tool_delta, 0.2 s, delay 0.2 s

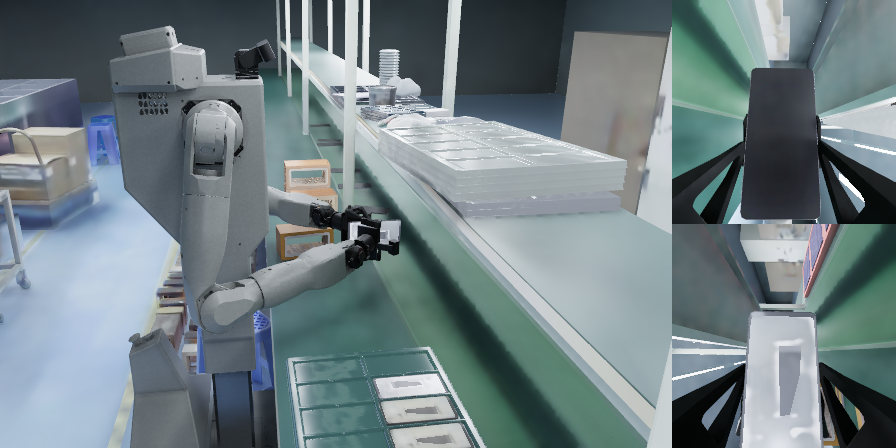R 135 681 1774, 45 1 89, 0 100 -1, 85. L 102 681 1788, 69 1 -73, 0 -100 -1, 85. Camera 882, 0 34 94, 100 0 0

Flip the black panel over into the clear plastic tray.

R499499499501500501493 L500500500500500500505
